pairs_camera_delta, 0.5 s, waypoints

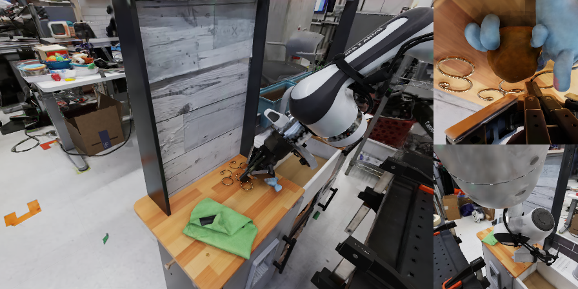R 83 99 623, -63 71 32, 17 53 -83, 2. Camera 449, 4 -83 -56

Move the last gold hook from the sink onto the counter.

position x=-3 y=-5 z=+7 rotation rx=+1.5 ry=-0.8 rz=-0.4 grip=-2
